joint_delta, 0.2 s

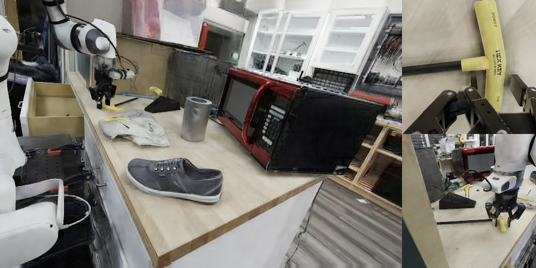R joints 28 3 11 -150 0 152 -88, 336 278 14, 0 0 -100, -80 -60 0, 46. Camera 127 -662 311, 61 70 -37, 78 -59 19

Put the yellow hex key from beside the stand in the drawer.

R502498499499501497500501
